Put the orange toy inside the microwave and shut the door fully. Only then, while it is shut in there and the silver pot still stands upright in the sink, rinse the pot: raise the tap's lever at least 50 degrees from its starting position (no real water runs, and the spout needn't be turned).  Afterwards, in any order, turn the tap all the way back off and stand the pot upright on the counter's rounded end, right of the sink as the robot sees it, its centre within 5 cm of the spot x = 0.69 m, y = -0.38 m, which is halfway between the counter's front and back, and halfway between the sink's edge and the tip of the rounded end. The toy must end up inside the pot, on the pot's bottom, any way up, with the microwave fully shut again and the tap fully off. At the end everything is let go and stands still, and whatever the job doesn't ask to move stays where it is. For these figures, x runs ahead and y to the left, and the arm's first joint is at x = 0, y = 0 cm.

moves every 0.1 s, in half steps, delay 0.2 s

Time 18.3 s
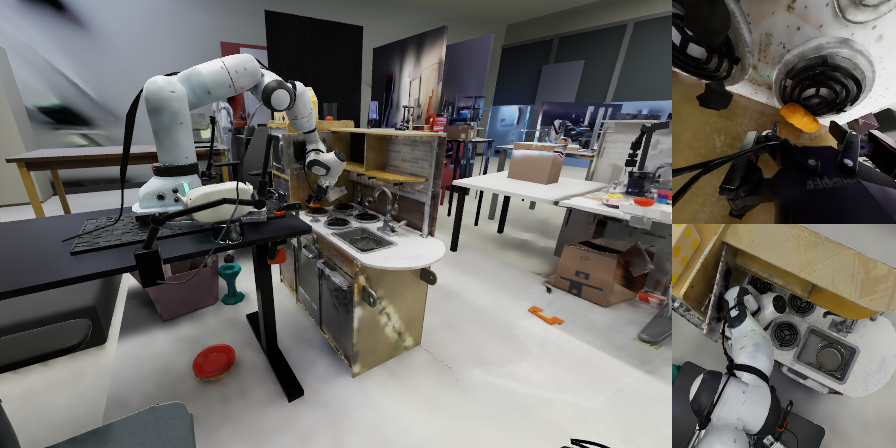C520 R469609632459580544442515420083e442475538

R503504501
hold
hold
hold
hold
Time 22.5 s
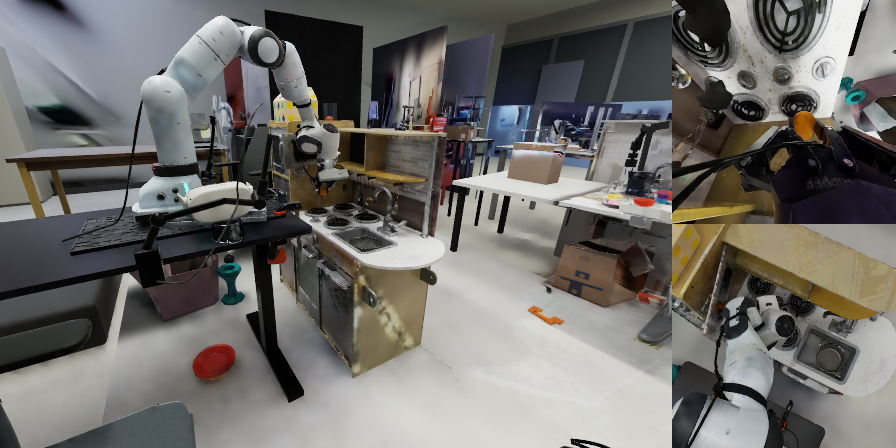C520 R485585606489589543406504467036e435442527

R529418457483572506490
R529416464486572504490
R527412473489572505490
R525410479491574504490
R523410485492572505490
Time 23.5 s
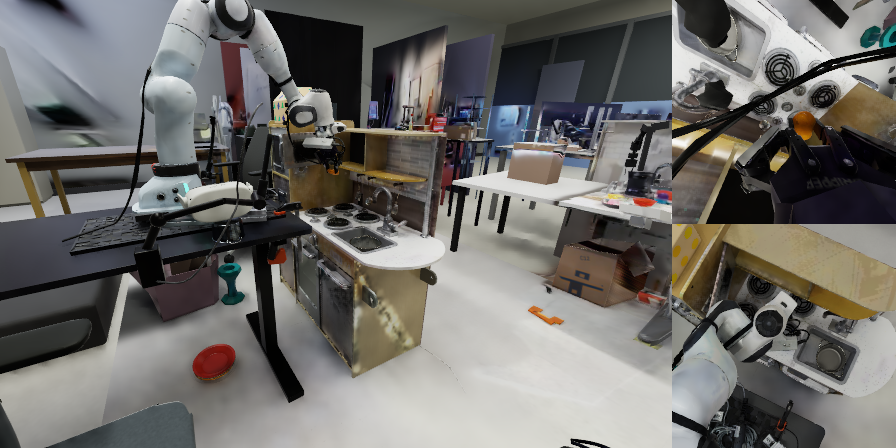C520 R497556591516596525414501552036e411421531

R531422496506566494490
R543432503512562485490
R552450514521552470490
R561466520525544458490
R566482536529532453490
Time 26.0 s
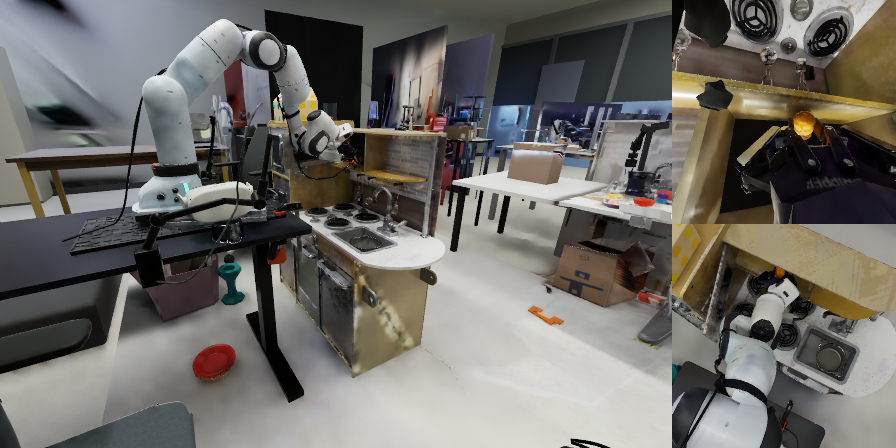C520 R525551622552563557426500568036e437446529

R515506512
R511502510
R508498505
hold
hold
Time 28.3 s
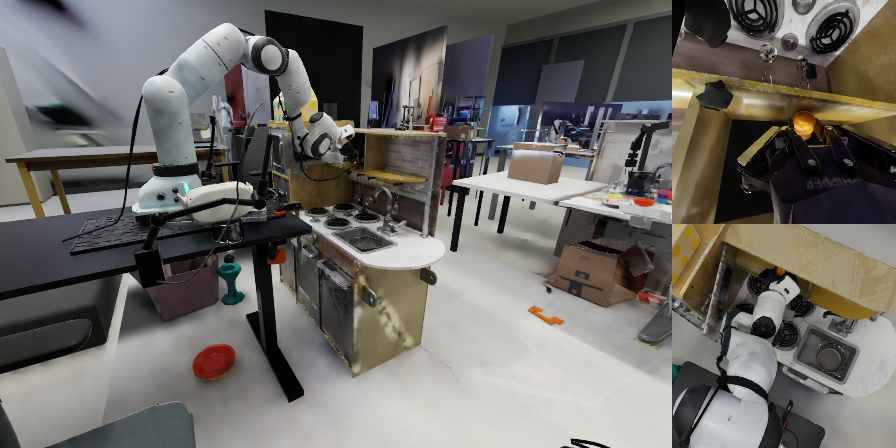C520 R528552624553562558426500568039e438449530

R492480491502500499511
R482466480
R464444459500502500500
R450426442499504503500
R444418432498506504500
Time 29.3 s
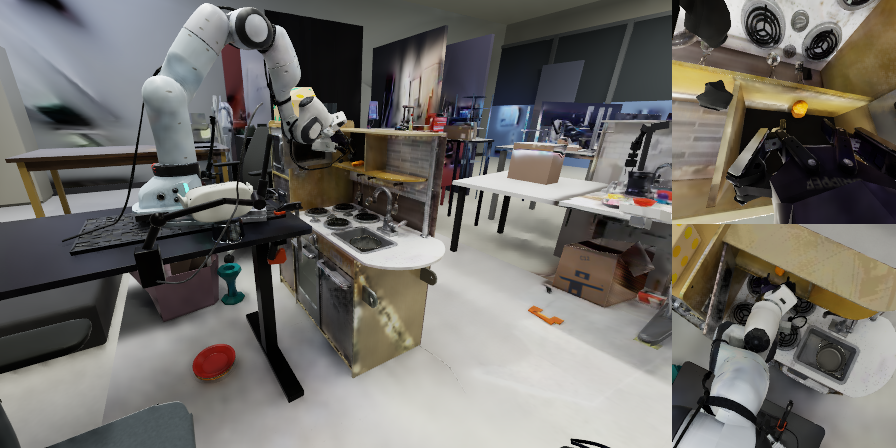C520 R517539613552565555427501568062e429432524

R484480482501506504500
R491484489502504503500
R498488497
R502492499
R504494502
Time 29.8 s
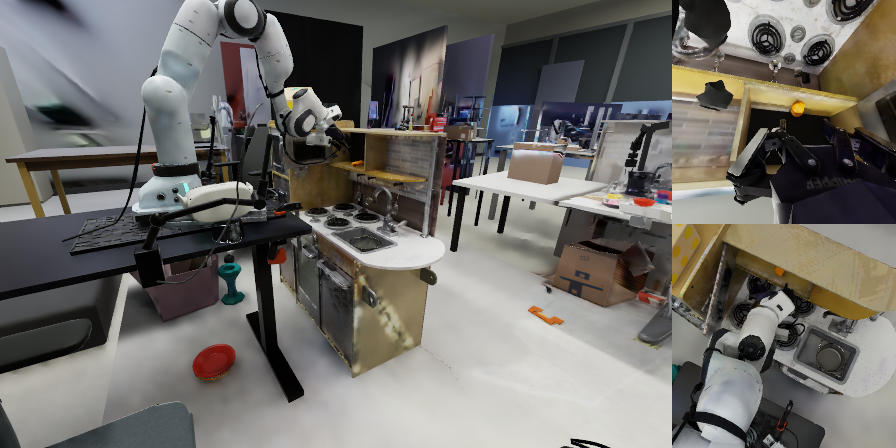C520 R512535608552567553428502569062e423425521

R503494505
R504492507
R504492507
R504492507
R504496507
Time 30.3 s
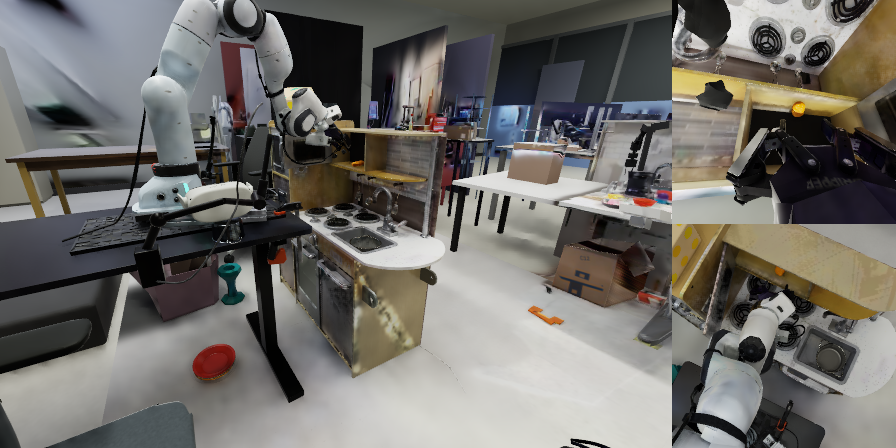C520 R512535607552568552428501570062e423425521

R503498505
R503500505
R505500504
R505500504
R504500502
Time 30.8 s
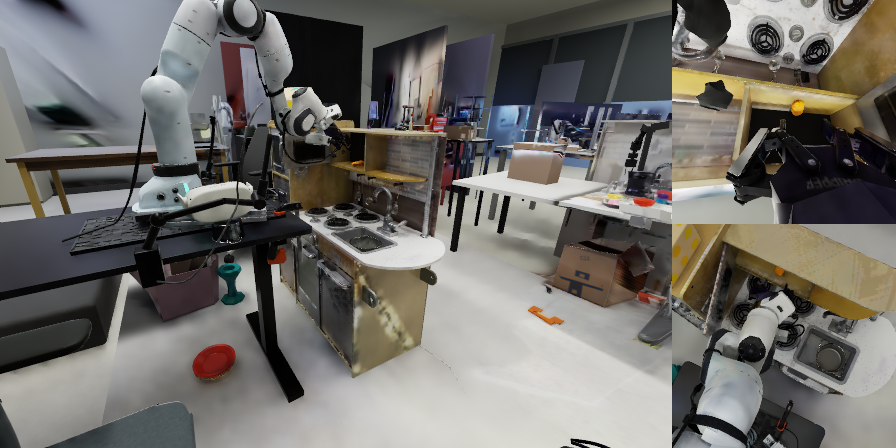C520 R512534607552567553429500570062e423424520

R504502502
R501504502
R501504502
R501504502
R501504502
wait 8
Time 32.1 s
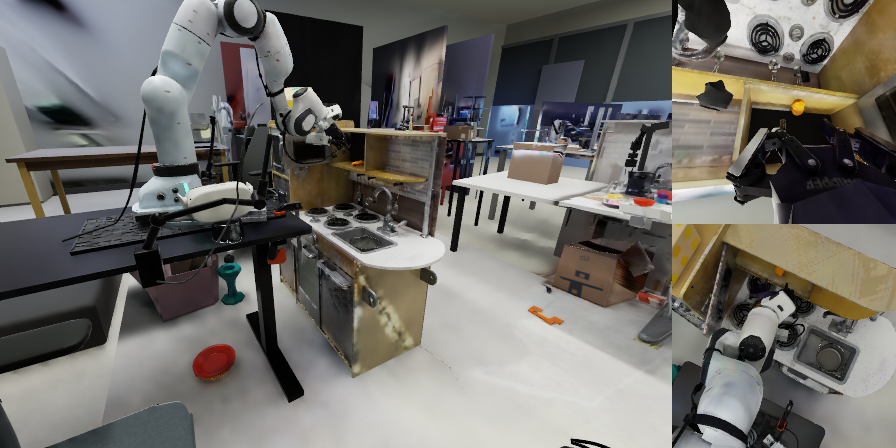C520 R513534608552567553429499570062e423425520

hold
R481482493495498503460
R464466485492498505460
R428434470484494513460
R396404453477492520460
R385400444477492520460
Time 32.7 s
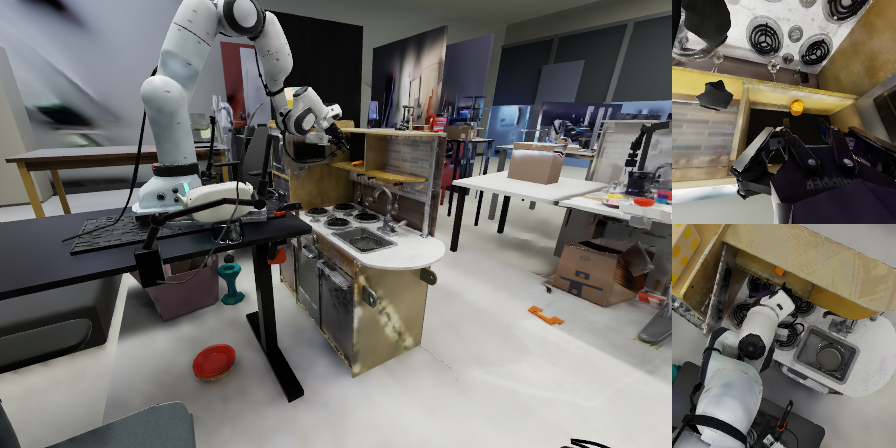C520 R512533608550569553428500569046e422423519

R386412431475492516469
R404440429478494510478
R415466439479496509487
R423484445479494509500
R442498452482496505500
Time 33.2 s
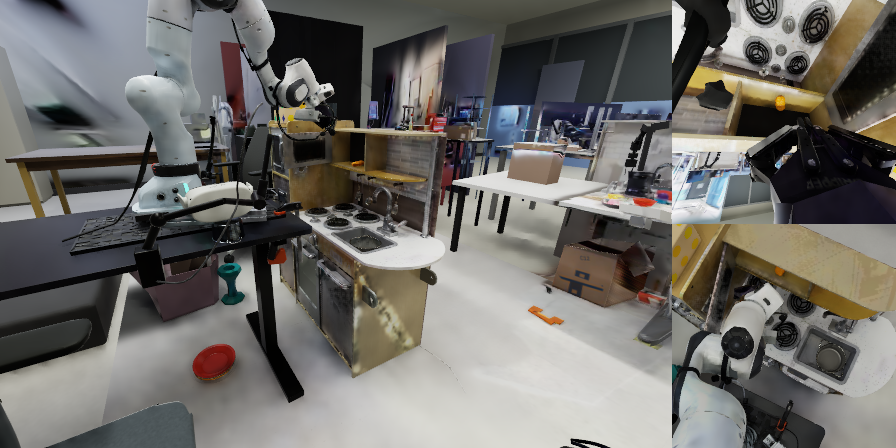C520 R496515607539577550423497564003e408411506

R443506461482492505500
R437508469482490505500
R438508474482488502500
R411502481479480504500
R420504480481482503500
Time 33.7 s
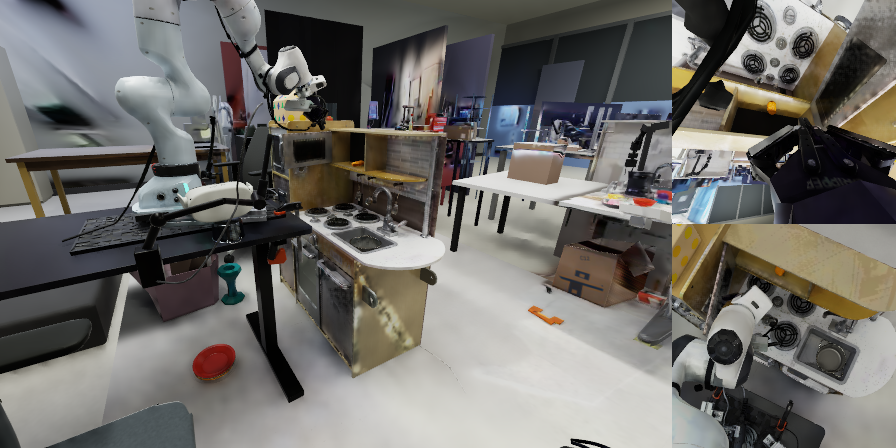C520 R485510604532582548420497559001e398406499

R387498495480472506500
R357492507482464509500
R349494524486466511500
R356496536489474509500
R386508541493486507500
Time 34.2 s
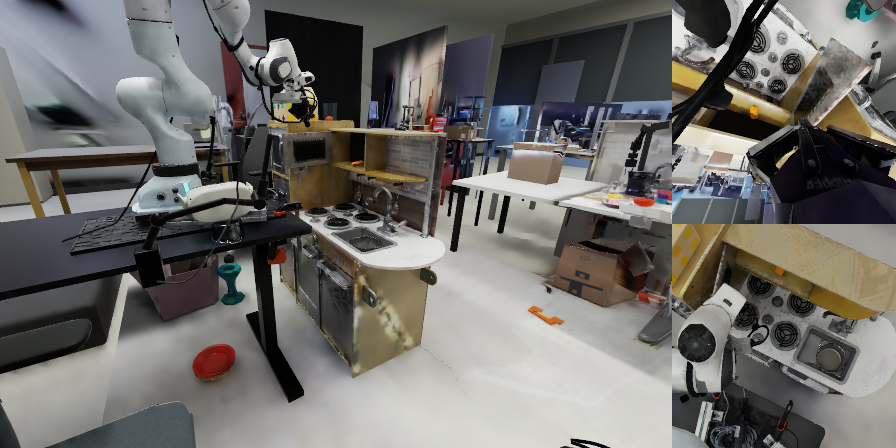C520 R466507607522588543410502543001e394405492

R405520545493494504500
R432544535494500502500
R454562525493504500500
R478578510494506499500
R496588501496508498500
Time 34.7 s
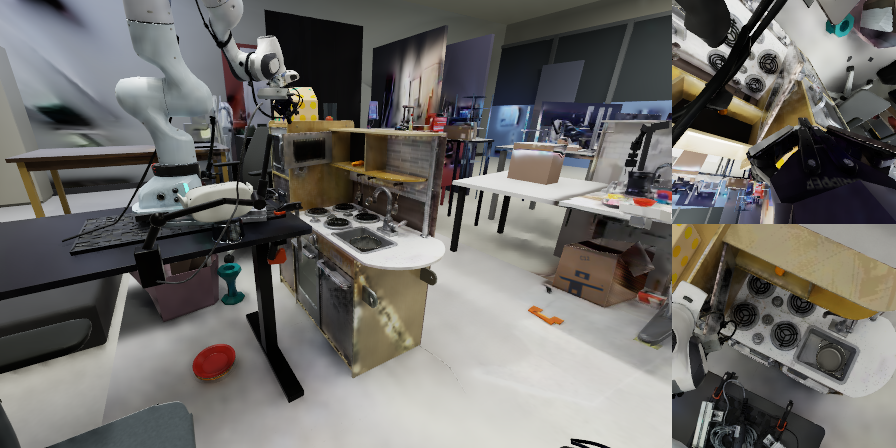C520 R446505617514589543405499532001e394405491

R519590481498510497500
R535588465498510497500
R566568436501518494500
R591548412503524493500
R610532402506530494500
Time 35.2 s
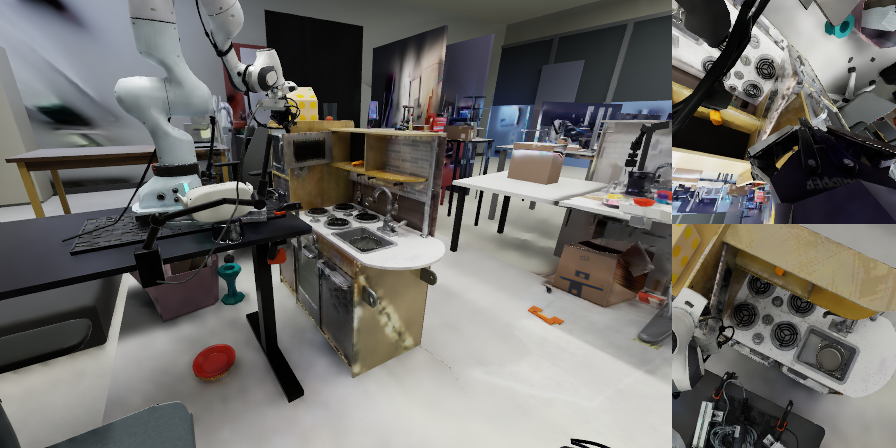C520 R446516617514590542407498536001e392405499

R620524398507534493500
R627520405507538493500
R627520417507540493500
R609522441506534494500
R594518461505528492500
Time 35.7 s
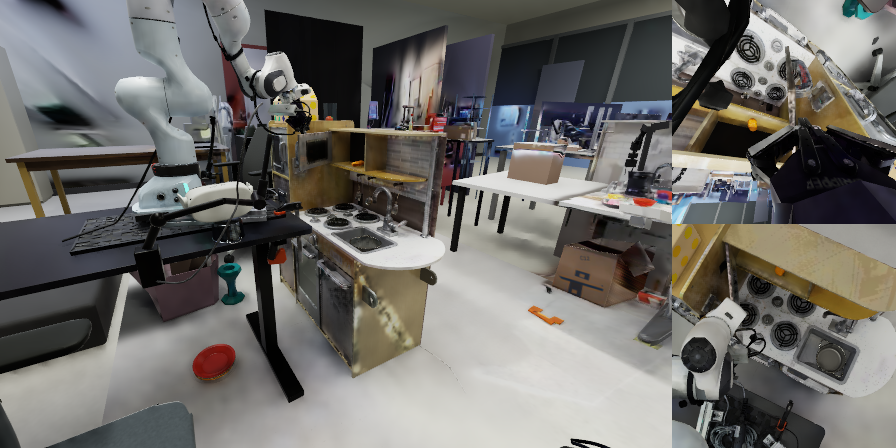C520 R468519602525587542415499553001e394405498

R580506479502524489500
R578498485500522488500
R561492487500518488500
R564488489501520490500
R567490490501522490500
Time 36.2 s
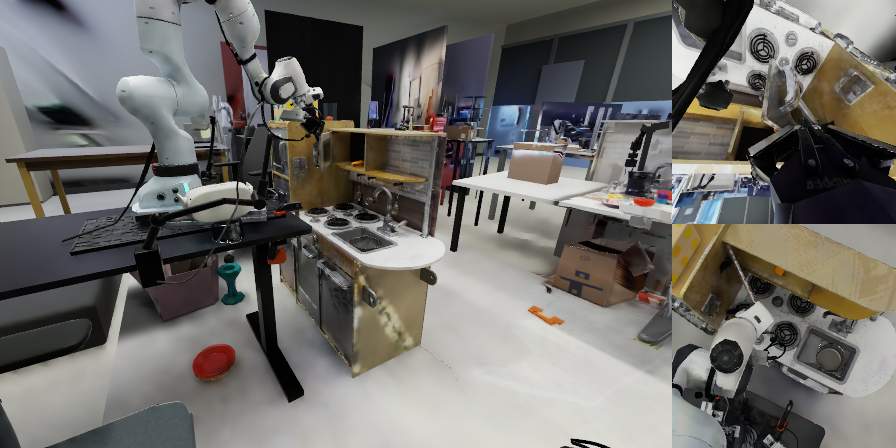C520 R484523596532585541424497565001e398407503

R584490490503526491500
R577494493505524492500
R593498507507526493500
R571504511507520496500
R590506520508524495500
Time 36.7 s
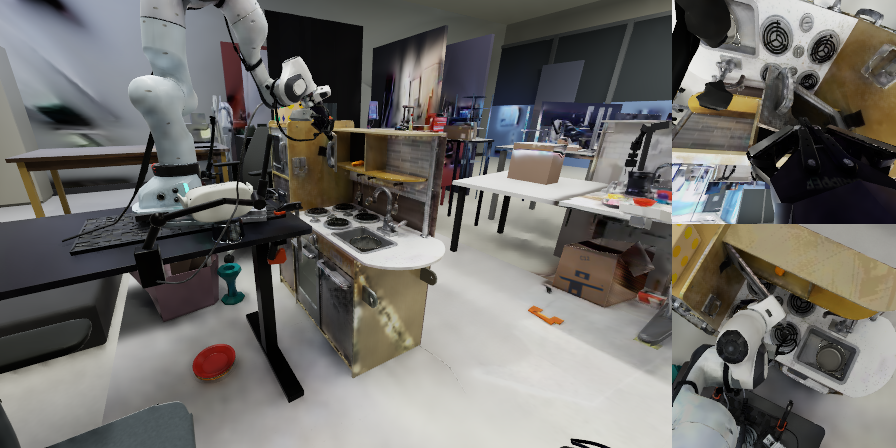C520 R497521594542583536433501574001e402409508

R591510527508524495500
R595514532508524495500
R579514530507520496500
R565514527504516495500
R549510521502512496500
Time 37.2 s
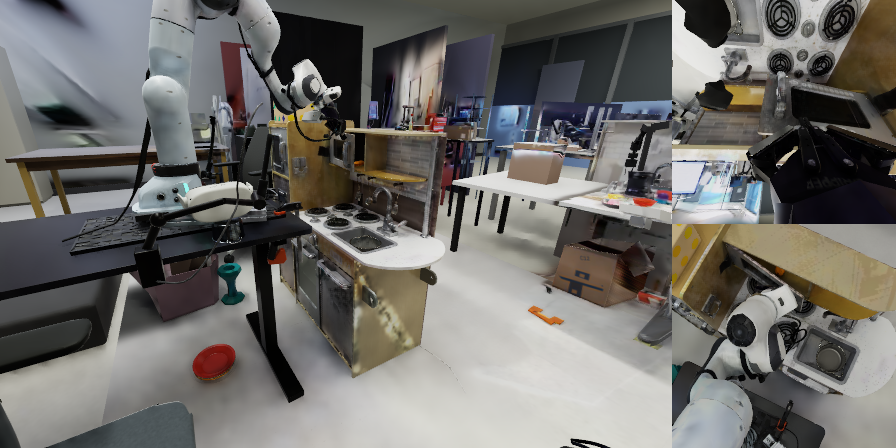C520 R512521597549581533444500583001e409413514

R539506515502510496500
R530504509502508499500
R524502504502508499500
R516502499500506500500
R511502495500506500500
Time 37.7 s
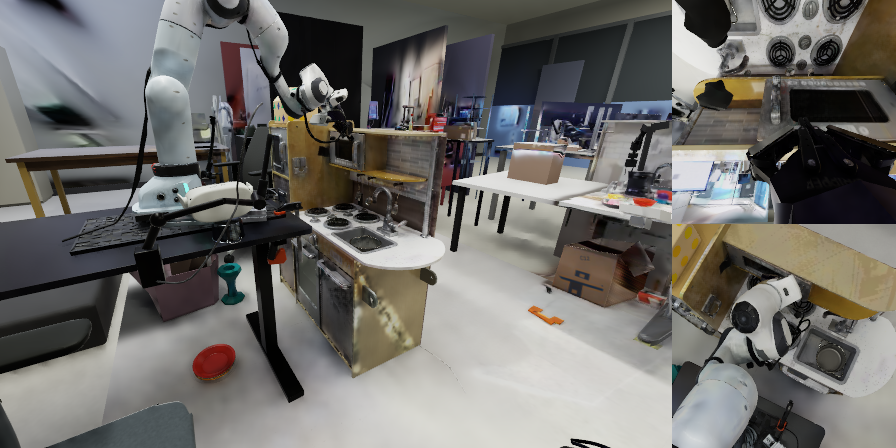C520 R519523602552579532448500586001e413417519

R508502495
R508502495
R508502495
R508502495
R509500496
R508500497
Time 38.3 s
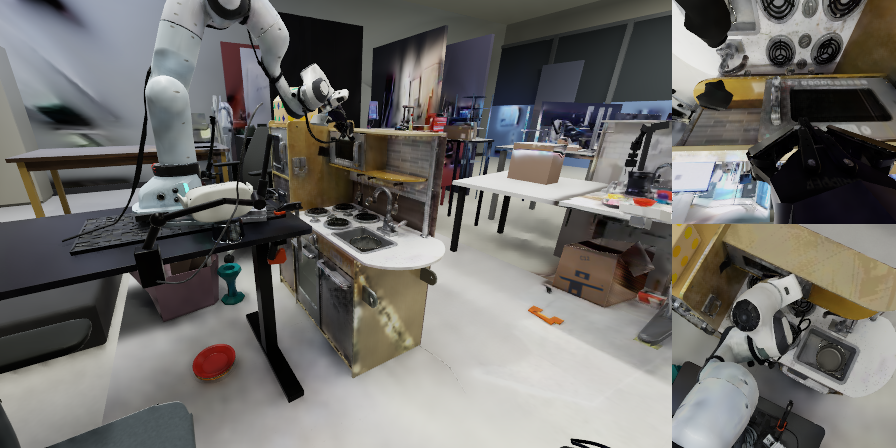C520 R520523602552579531450499586001e414417520

R506500498
R506498498
R487496492499500498536
R469494482499500498536
R440498456500498500534
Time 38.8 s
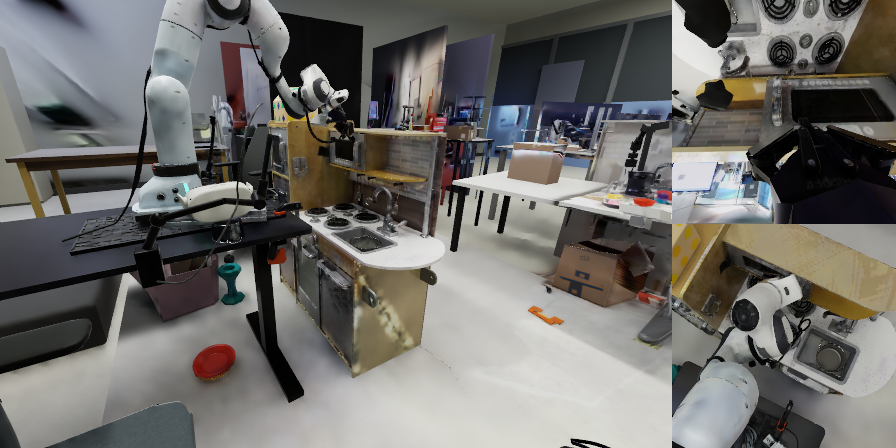C520 R520523601553579530451500587002e413417520

R409498433501494502525
R404506407502490506517
R411514389501488509508
R427512395500486507500
R438510409500486507500
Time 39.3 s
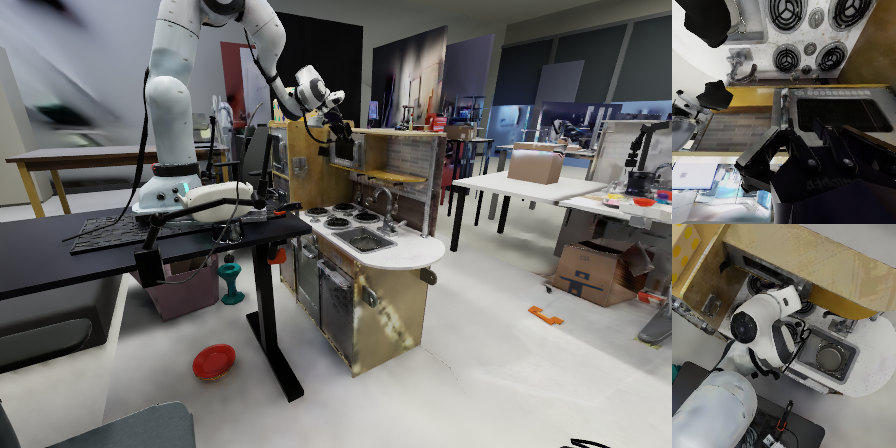C520 R516525593553580529450502587037e410415518

R444506436501488504500
R448502457499488503500
R454498473501490502500
R456496481501492502500
R460494486502492499500
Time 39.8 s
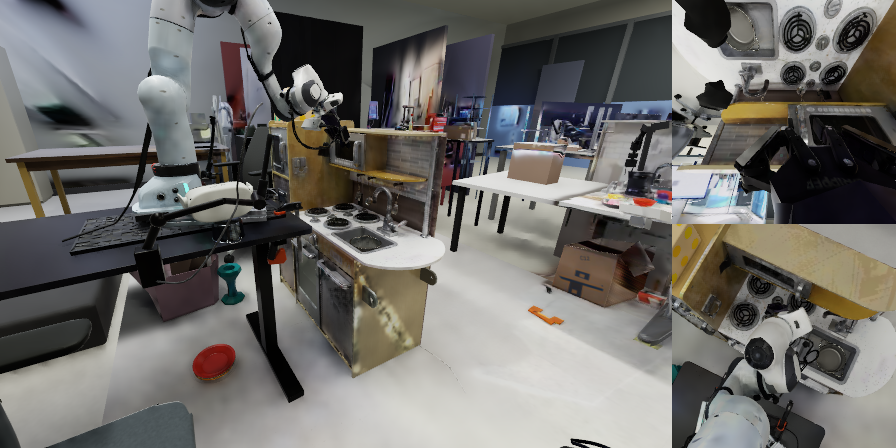C520 R512529579548582530446500584037e410412509

R464494488502494499500
R463492491
R466492491
R466490491
R467490490
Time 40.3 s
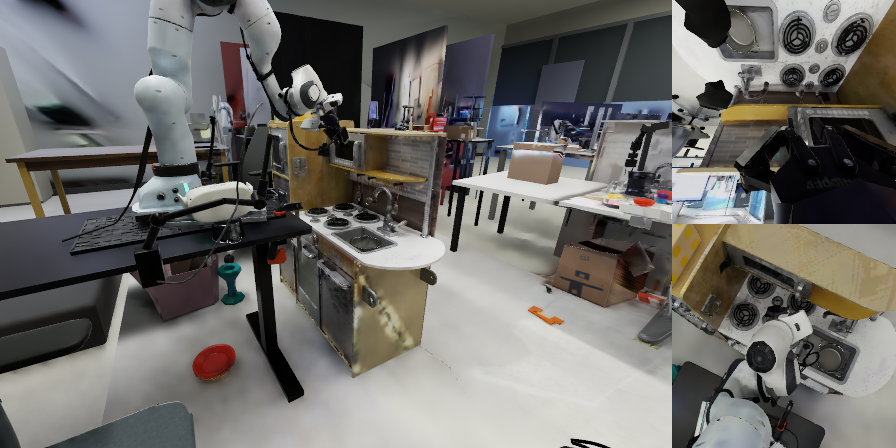C520 R511529579547582531445500584037e410412507

R467494490
R472500490
R480506491
R490506495
R497506499
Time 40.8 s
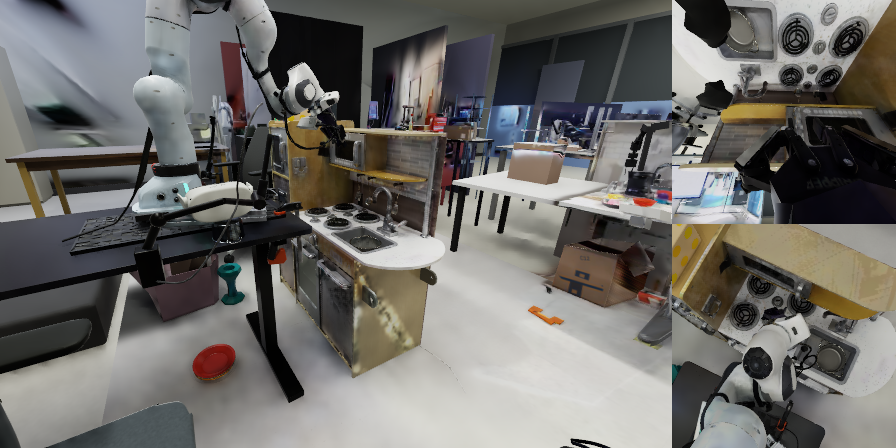C520 R507527578548582533444500583037e407410506

R504504502
R505502504
R505502504
R505502504
R505502504
R505502504
R505502504
R505502504
R505502504
R505502504
R505502504
R505502504
R504502502
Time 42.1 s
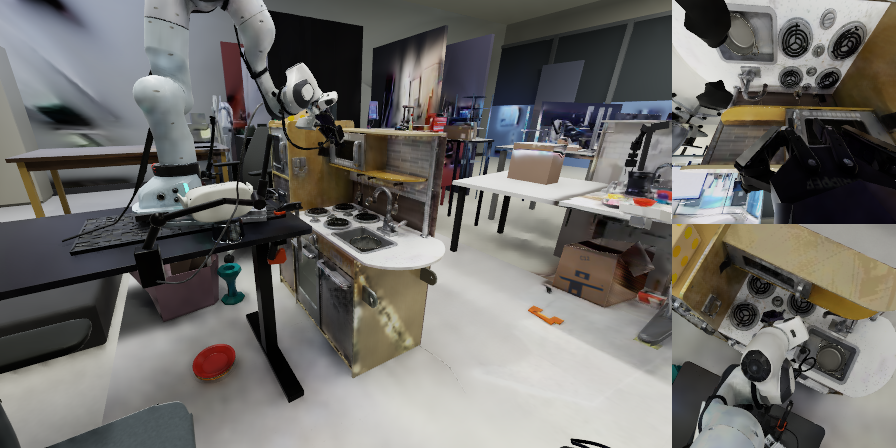C520 R506528577547582532444500583037e406410506

hold
hold
hold
hold
hold
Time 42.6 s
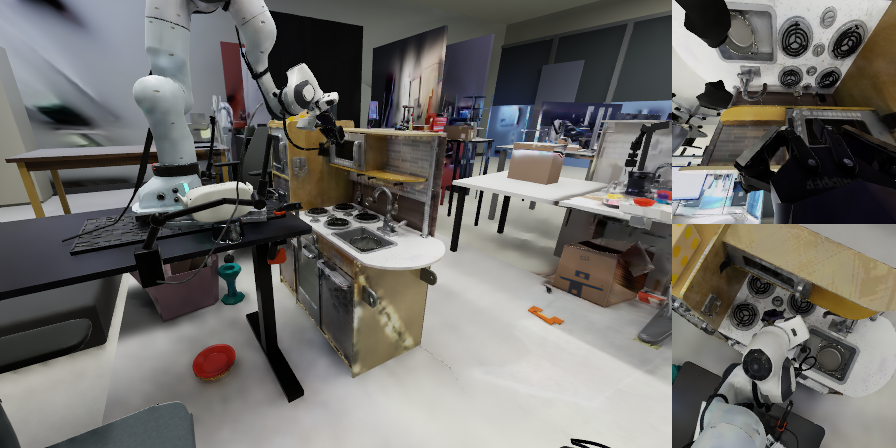C520 R507528577547582533444499583037e407410506

R501500497e499500498
R509504492498502501500e504502499
R522508483497504502500e511504498
R538516470493506504500e519510500
R553526456492510505500e529514500
R562538445489512509500e538520499
R570546435489512512500e547524498
R576556426488514515500e552530499
R577564421490514518500e559536500
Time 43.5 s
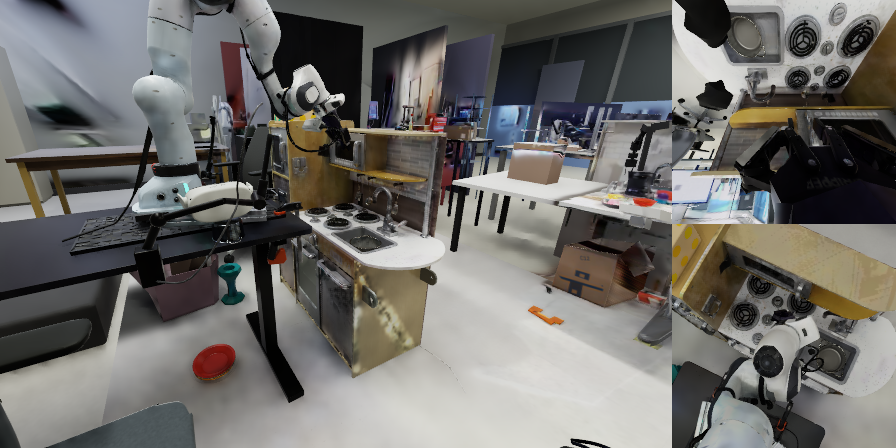C520 R514531571547584528449500586037e411412506

R576574415491514523500e564540499
R572582413493512526500e567546497
R565590412496510527500e570552497
R558596417500510529500e572556496
R549600421504508531500e573562495
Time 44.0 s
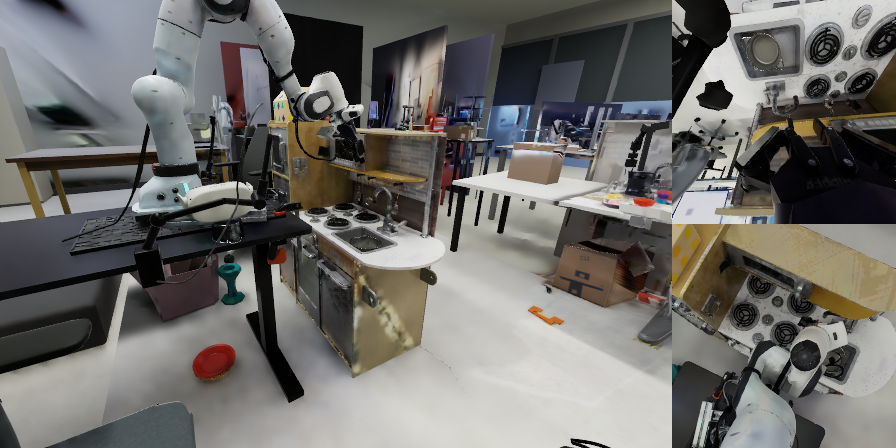C520 R527543556539590520458498591037e420418505

R542604429509506532500e572566494
R538604437515504531500e571572492
R534602449520502527500e570576490
R531600460525500524500e567580490
R530594473530498521500e563582487
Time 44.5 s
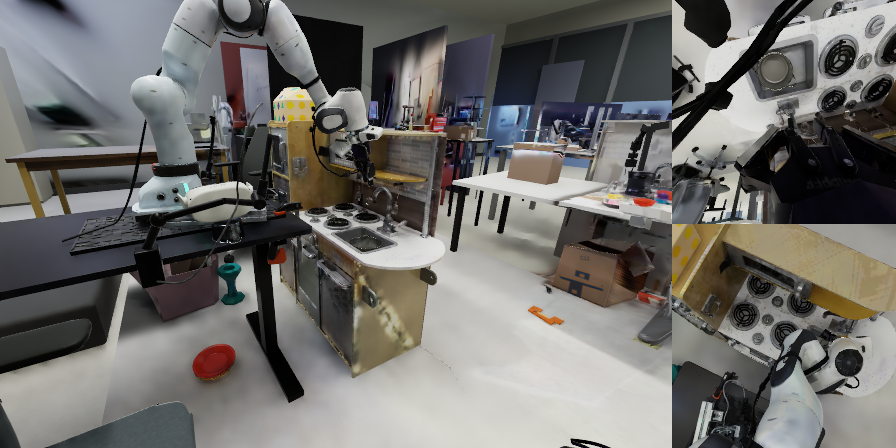C520 R534562540523595522466486593037e432429504

R532588484536498515500e561586487
R539580494540498510500e556588487
R543572500543498503500e552590485
R551564505543498496500e548590486
R557554511543498489500e544590483
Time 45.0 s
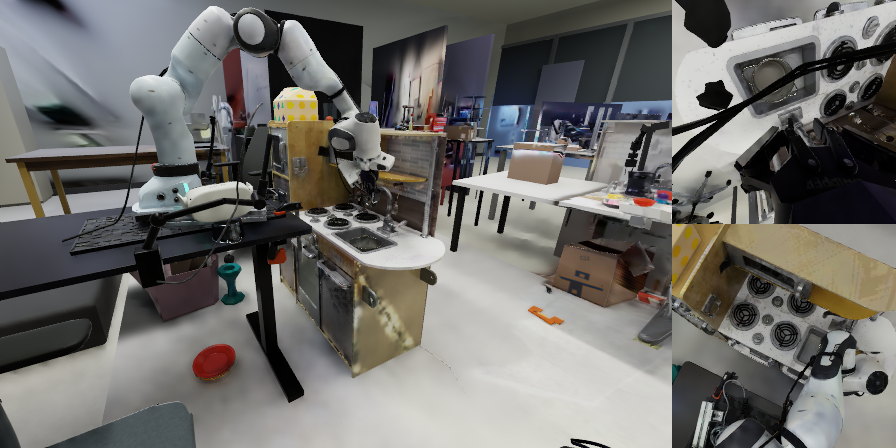C520 R537579535513590541470464588037e443443502

R564546511543498482500e538590482
R569536510542500477500e534588483
R571528506539500472500e528586484
R573520502535502470500e523582485
R574512500531504468500e519576485
